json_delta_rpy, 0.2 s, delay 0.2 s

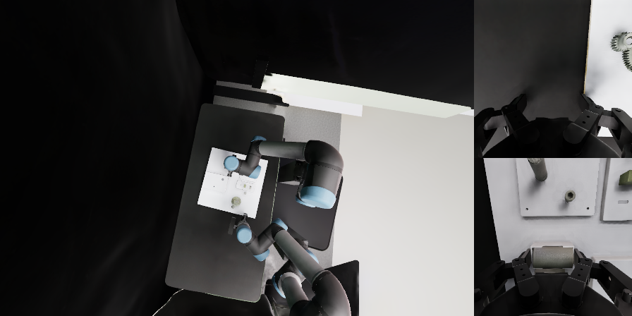R 482 -205 31, 0 -3 -100, 8 100 -3, 64. L 357 143 9, -1 1 -100, -8 -100 0, 85. Camera 434 -82 1293, 2 -14 -99, -99 -16 0

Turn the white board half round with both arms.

{"right": {"position": {"x": 11.4, "y": 10.9, "z": 0.0}, "rotation": {"roll": 0.2, "pitch": -0.3, "yaw": 5.5}, "grip": 0.28}, "left": {"position": {"x": -18.6, "y": -6.4, "z": -0.2}, "rotation": {"roll": 0.0, "pitch": -0.1, "yaw": 5.3}}}
